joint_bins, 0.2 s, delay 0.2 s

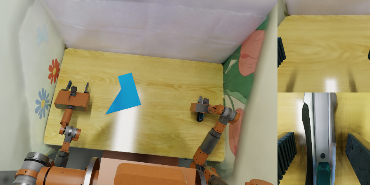R joints 112 -101 -75 -107 -13 110 -19, 417 -300 23, 26 1 -97, 0 -100 -1, 51. L joints -64 -89 102 -128 21 37 -17, 458 392 80, 92 0 -39, 0 -100 0, 88. Camera 72 36 1247, 31 2 -95, 11 -99 2

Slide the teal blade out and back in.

130 128 128 126 127 132 128 158 128 128 128 128 128 128 128 255
